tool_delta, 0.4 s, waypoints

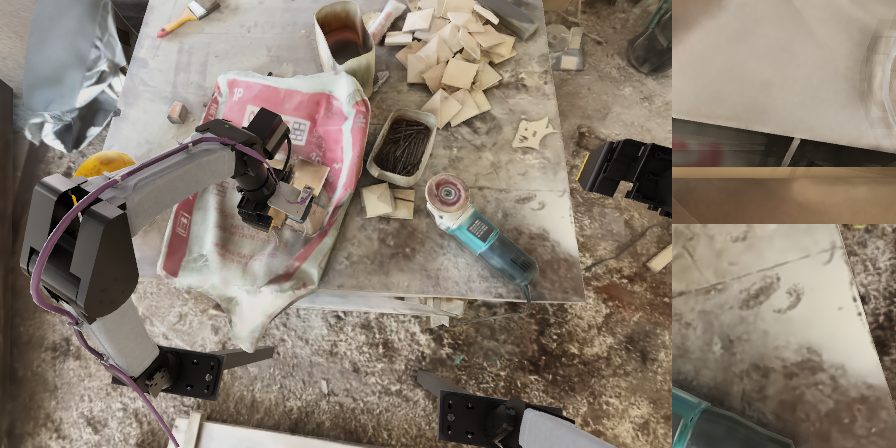R 359 426 186, 16 88 45, 94 1 -35, 93. L -171 685 263, 8 99 -6, -36 -3 -93, 70. Camera 716, -6 95 31, 100 6 0

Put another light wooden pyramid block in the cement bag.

R500500500500500500500 L500499498502500499459
